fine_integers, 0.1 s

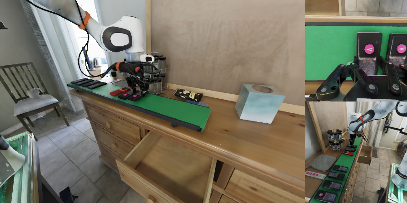R 592 -119 66, 0 0 -100, -25 97 0, 53. Camera 250 -611 335, 59 66 -47, 73 -68 -4
59174,-11855,6609,3911,-31164,-69,5328

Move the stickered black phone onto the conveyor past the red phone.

59162,-11724,5612,3919,-31180,-56,1287
